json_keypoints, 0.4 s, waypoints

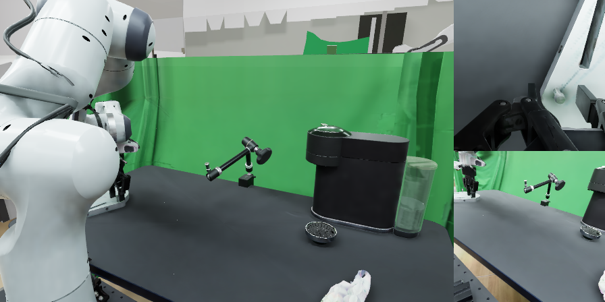R 440 432 45, -1 -1 -100, -1 100 -1, 42. Camera -171 -431 505, 81 51 -28, 54 -84 0
{"arm": {"points": [441.1, 432.9, 165.4, 439.8, 401.2, 45.6, 439.4, 463.3, 45.2]}}

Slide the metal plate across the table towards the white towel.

{"arm": {"points": [441.6, 434.9, 161.8, 441.4, 403.9, 41.7, 442.1, 466.2, 41.8]}}
